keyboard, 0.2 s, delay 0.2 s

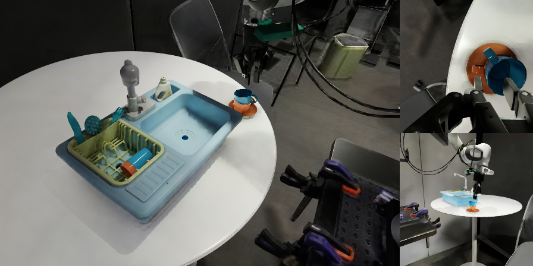R 204 413 694, 11 98 -18, -90 2 -44, 28. Camera 524, 6 69 72, 100 -9 0

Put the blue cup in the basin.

> d1 f5 s1
